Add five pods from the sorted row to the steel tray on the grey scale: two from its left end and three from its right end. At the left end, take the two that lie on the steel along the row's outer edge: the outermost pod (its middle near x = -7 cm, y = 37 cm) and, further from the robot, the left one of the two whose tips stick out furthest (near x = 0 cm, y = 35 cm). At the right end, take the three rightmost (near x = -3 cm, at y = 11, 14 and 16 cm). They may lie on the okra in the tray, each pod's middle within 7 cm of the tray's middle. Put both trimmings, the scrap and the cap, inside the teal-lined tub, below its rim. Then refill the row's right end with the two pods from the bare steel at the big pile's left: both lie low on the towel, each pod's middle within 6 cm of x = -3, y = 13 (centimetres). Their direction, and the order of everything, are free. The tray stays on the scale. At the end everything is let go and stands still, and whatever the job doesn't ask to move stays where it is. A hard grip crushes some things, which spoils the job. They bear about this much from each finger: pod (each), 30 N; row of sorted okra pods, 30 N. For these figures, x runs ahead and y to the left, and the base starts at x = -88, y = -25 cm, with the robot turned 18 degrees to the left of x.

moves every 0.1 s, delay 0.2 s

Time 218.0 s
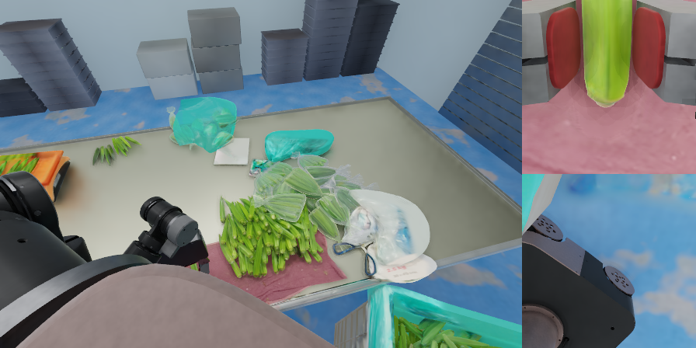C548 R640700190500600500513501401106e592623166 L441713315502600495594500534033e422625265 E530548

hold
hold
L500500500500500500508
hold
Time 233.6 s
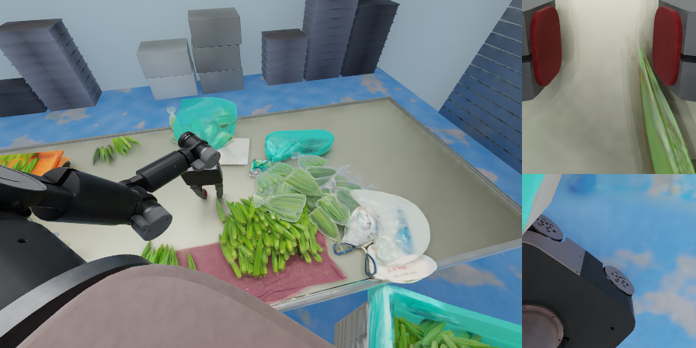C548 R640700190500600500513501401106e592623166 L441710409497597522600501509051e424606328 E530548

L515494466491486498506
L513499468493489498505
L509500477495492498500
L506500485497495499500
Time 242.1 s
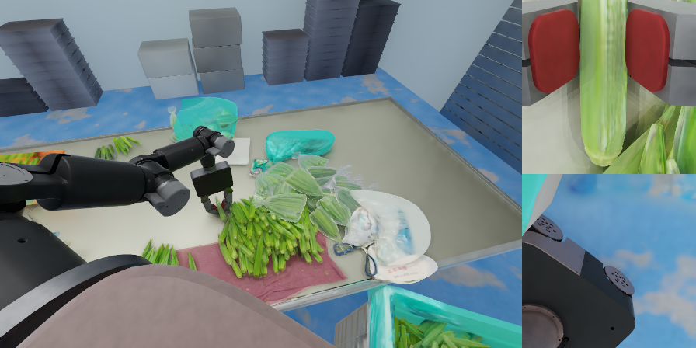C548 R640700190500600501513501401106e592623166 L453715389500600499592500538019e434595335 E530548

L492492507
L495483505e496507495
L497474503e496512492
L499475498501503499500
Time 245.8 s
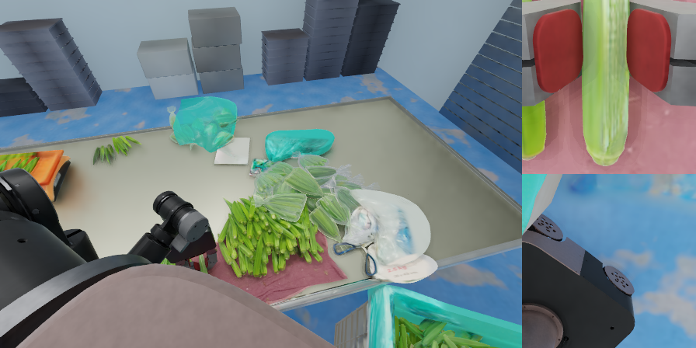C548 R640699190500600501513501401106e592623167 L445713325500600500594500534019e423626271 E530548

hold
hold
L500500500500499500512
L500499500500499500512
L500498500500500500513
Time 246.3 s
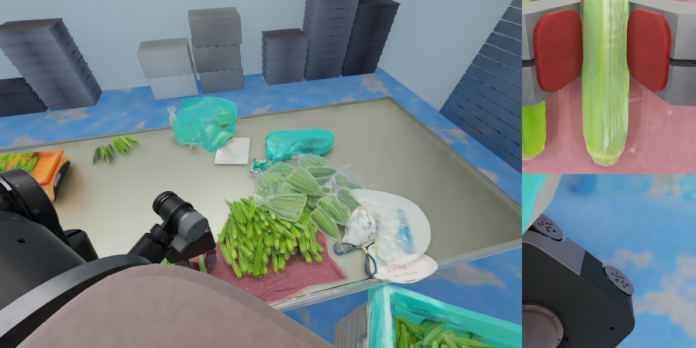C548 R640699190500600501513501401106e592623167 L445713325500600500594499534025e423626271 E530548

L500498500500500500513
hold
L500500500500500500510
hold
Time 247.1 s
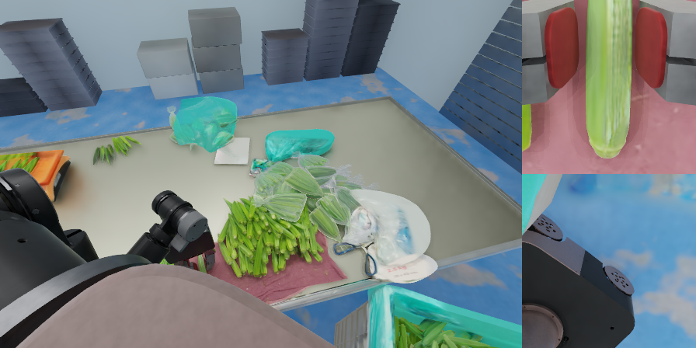C548 R640699190500600501513501401106e592623167 L444713324500600500594500535039e423626271 E530548

hold
L500501500500500500511
hold
hold
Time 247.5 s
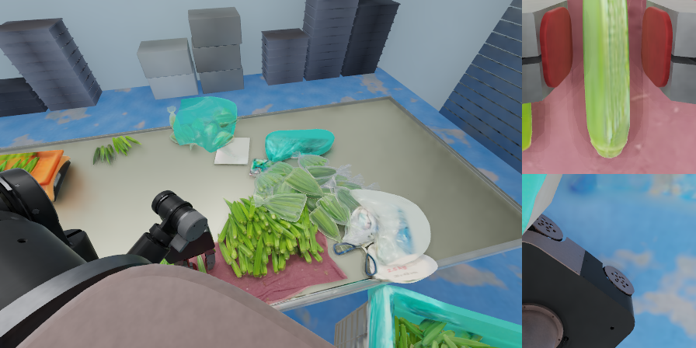C548 R640699190500600501513501401106e592623167 L444713324500600500594500535040e423626271 E530548

L500501500500500500507
L500501500500500500507
hold
hold
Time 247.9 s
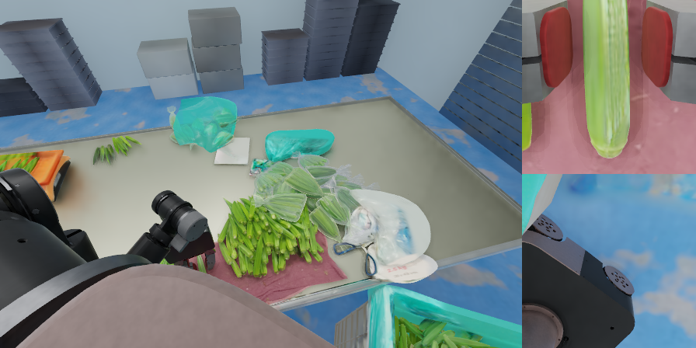C548 R640699190500600501513501401106e592623167 L444713324500600500594500535034e423626271 E530548

L500500500500500500511
hold
hold
L500501500500500500507
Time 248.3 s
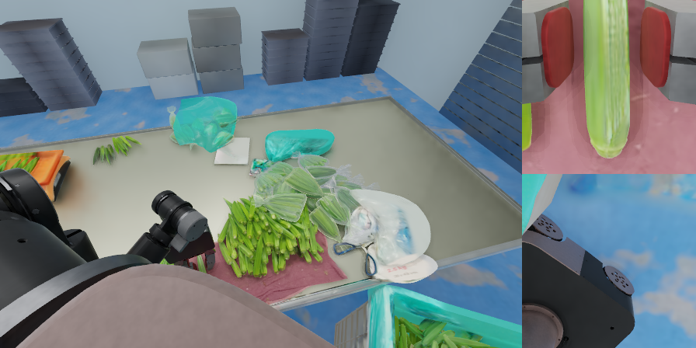C548 R640699190500600501513501401106e592623167 L444713324500600500594500535029e423626271 E530548

hold
hold
L500500500500500500505
L500501500500500500510
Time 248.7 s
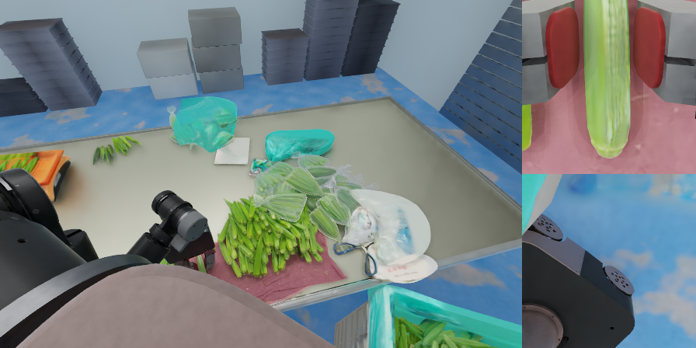C548 R640699190500600501513501401106e592623167 L444713324500600500594500535031e423626271 E530548

hold
hold
L500493500499500499508
L500486500
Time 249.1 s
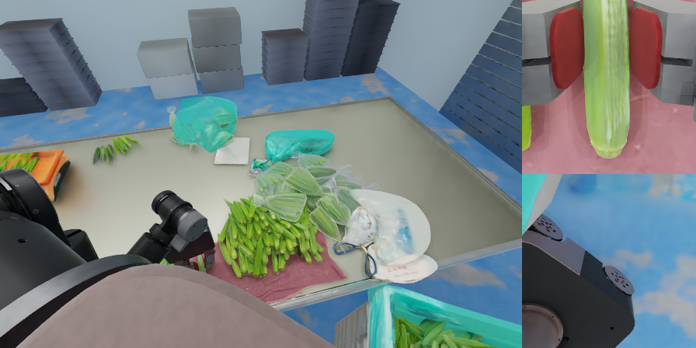C548 R640699190500600501513501401106e592623167 L444713324500600500594500535041e424626272 E530548

L499475506498500499513
L498466509497500499519
L496462518498500498534
L493461523498500498539
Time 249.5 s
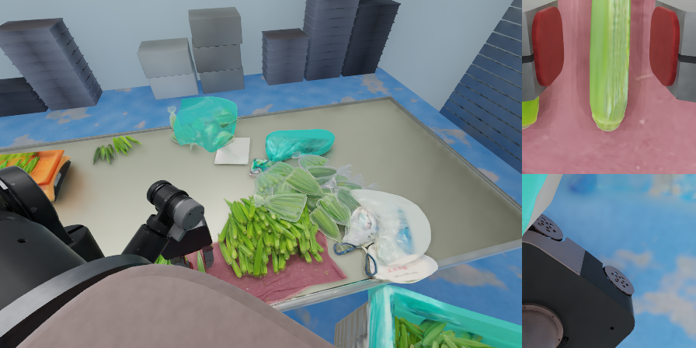C548 R640699190500600501513501401106e592623167 L443703325501600495594501534045e427625279 E530548

L494467522498499499528
L496473518499499499518
L496482512499500499513
L498489509500500500508e513493513
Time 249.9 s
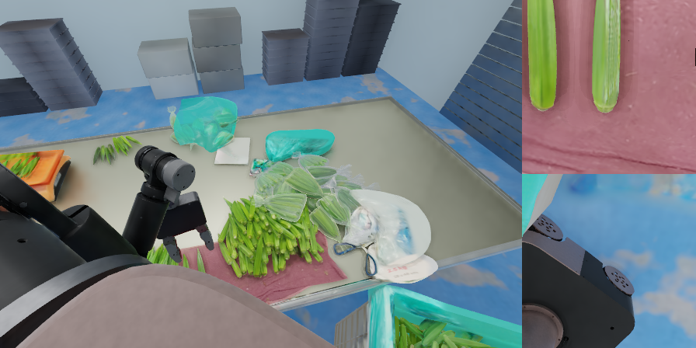C548 R640699190500600501513501401106e592623167 L440688333503600492594500535103e432623294 E530548

L499495504e512496504
hold
hold
hold
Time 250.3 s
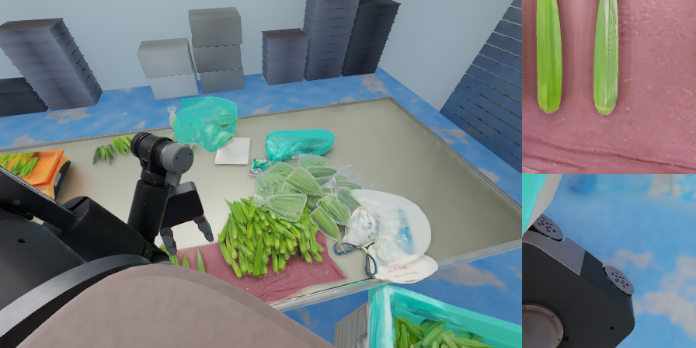C548 R640699190500600501513501401106e592623167 L439685335502600492594501534106e434621298 E530548

hold
hold
hold
hold
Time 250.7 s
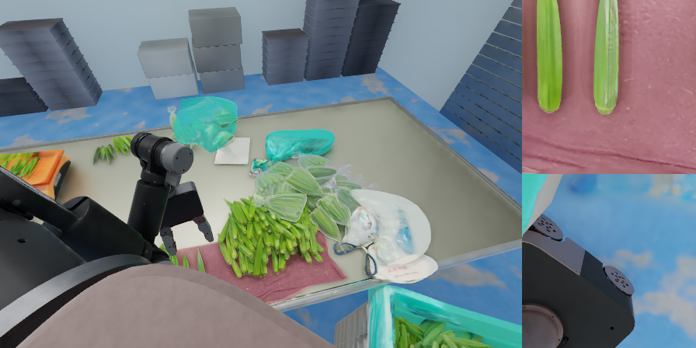C548 R640699190500600501513501401106e592623167 L439685335502600492594501535106e434621298 E530548

hold
hold
hold
hold
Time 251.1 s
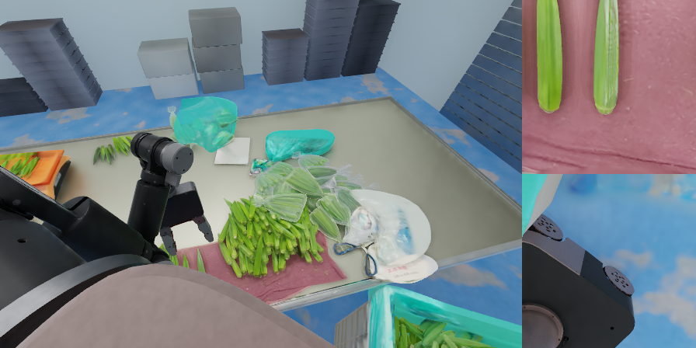C548 R640699190500600501513501401106e592623167 L439685335502600492594501535106e434621298 E530548

hold
hold
hold
hold
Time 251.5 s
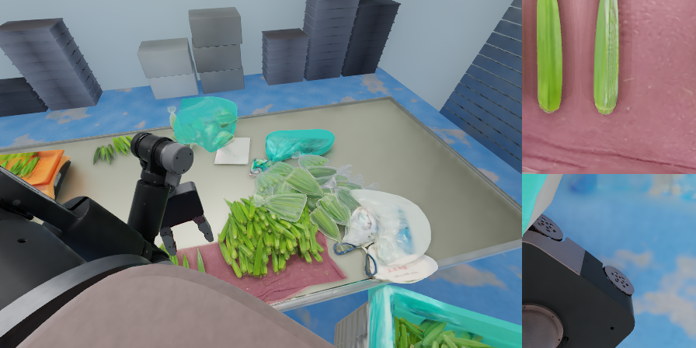C548 R640699190500600501513501401106e592623167 L439685335502600492594501535106e434621298 E530548

done
